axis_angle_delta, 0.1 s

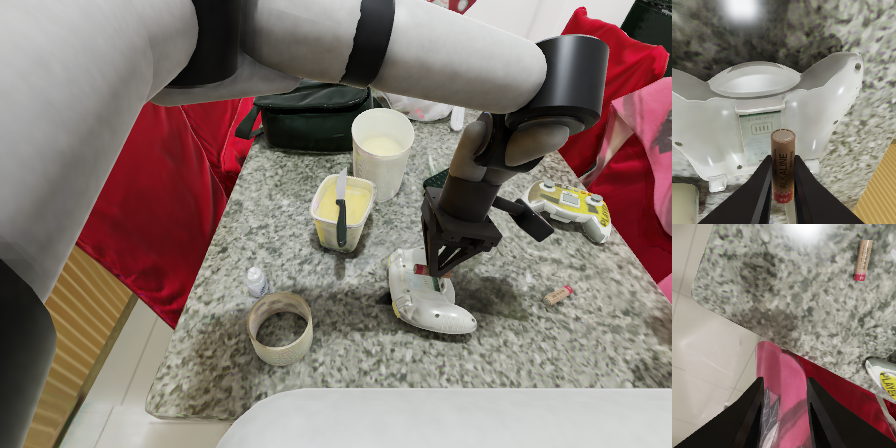R 272 -378 191, -1 1 -100, 89 45 0, 27. L 334 -77 82, -21 16 -96, -98 1 21, 13. Base. Camera 64 60 440, 70 0 -72, 0 -100 0

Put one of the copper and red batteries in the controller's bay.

right position: 0.0 0.0 0.0; rotation: -0.47 0.79 0.38 0.1; gripper: 2.8
left position: 0.5 0.1 -0.1; rotation: 0.02 -1.00 0.07 0.9; gripper: 0.6
base: 0.0 0.0 0.0
